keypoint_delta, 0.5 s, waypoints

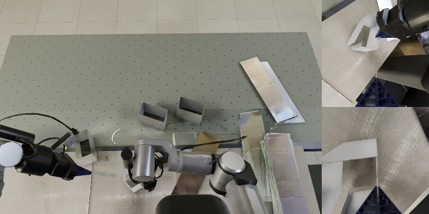R -70 1088 221, 0 100 0, 51 0 -86, 2. L -247 909 217, 68 73 2, 61 -55 -57, 0. Camera 1174, 0 89 46, 100 0 0

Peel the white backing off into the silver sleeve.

R499507500492500515511500484 L492502479471524527472513534
